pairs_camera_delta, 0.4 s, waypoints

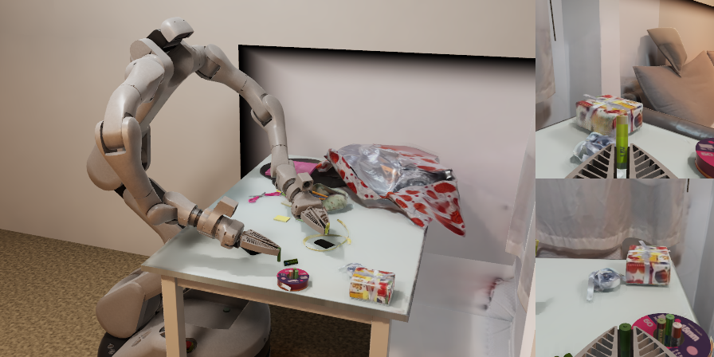R 21 209 1682, 92 37 -14, -27 33 -90, 9. L 175 156 1766, 34 48 -81, -94 12 -32, 8. Camera 845, 0 -94 -34

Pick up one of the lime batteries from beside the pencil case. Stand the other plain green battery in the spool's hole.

R: position x=+4 y=+8 z=-18 rotation rx=+0.2 ry=+1.0 rz=+0.0 grip=-4 | L: position x=-2 y=-1 z=-1 rotation rx=-0.3 ry=+0.1 rz=+0.1 grip=-4
